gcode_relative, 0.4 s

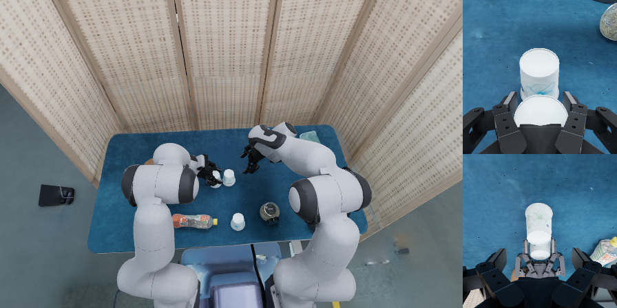R 546 -48 165, -6 57 -82, -100 -9 0, 85. L 534 73 60, 8 -76 -64, -99 -10 0, 59. Camera -111 25 1256, 55 -1 -84, 0 -100 1

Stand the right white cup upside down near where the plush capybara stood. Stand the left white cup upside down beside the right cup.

T1 G91 G1 X-0.1 Y0.3 Z0.0 A0.0 B0.0 C0.0 S84.7
T2 G91 G1 X-0.7 Y9.3 Z11.7 A0.1 B0.1 C0.0 S84.7
